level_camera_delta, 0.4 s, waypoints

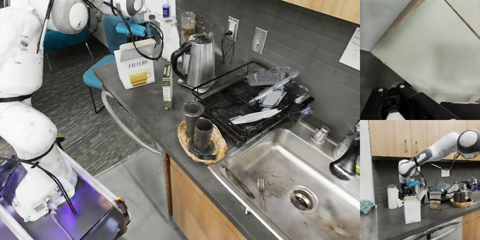R -192 611 1094, 1 100 -3, -92 2 38, 88. Camera 851, 0 70 71, 100 0 0

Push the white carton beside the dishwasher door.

R493500493503500502501
